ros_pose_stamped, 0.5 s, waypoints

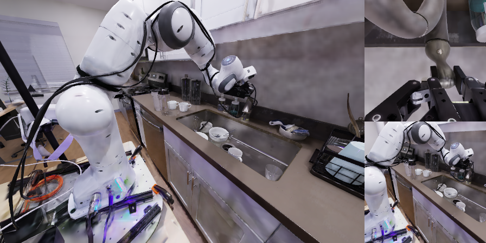R 868 -46 215, 79 -2 -61, 3 100 0, 27. Camera 29 -416 412, 53 72 -45, 80 -60 -1
pose: {position: {x: 0.8678, y: -0.0458, z: 0.2149}, orientation: {x: 0.014, y: 0.897, z: -0.006, w: 0.441}}
gripper: {position: 0.0266}

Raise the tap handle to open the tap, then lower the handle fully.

pose: {position: {x: 0.8444, y: -0.0450, z: 0.1973}, orientation: {x: 0.009, y: 0.907, z: -0.005, w: 0.421}}
gripper: {position: 0.0498}
